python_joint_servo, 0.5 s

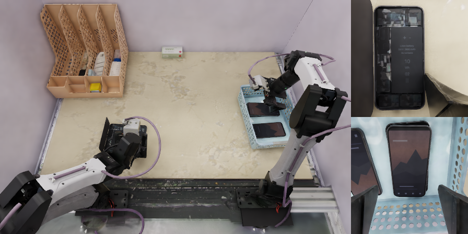R joints -16 121 104 -77 -18 -104, 390 -389 82, 0 33 -94, 100 -3 -1, 88. L joints -41 61 13 2 -27 -25, 219 195 19, 75 -7 -66, -10 -100 0, 72. Camera -111 33 859, 48 -1 -88, -2 -100 1
right.servo_j([-0.273, 2.120, 1.807, -1.340, -0.316, -1.820])
right.gripper.move(0.088)
left.servo_j([-0.719, 1.059, 0.219, 0.033, -0.470, -0.433])
left.gripper.move(0.072)

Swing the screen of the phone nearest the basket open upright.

right.servo_j([-0.276, 2.132, 1.706, -1.216, -0.318, -1.824])
left.servo_j([-0.725, 1.048, 0.226, 0.013, -0.473, -0.438])
left.gripper.move(0.064)
